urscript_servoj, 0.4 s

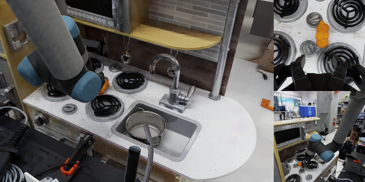R joints -186 -43 115 -182 -84 -17, 617 97 68, 33 8 -94, 21 -98 0, 60. Camera 21 -460 701, 66 40 -63, 52 -85 0
servoj([-3.2461, -0.7423, 2.0094, -3.1718, -1.4631, -0.3002])
rq_move(75)

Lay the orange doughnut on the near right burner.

servoj([-3.2473, -0.6665, 1.9300, -3.2392, -1.4444, -0.2892])
